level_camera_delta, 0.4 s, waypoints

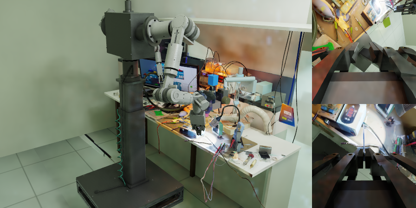R 288 806 1652, 17 88 44, 95 -3 -32, 4. L 52 638 2065, 13 87 -47, -7 -47 -88, 26. Base. Camera 907, 0 34 94, 100 0 0

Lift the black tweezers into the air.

R482459484507485493496 L500500500500500500499 B500500500
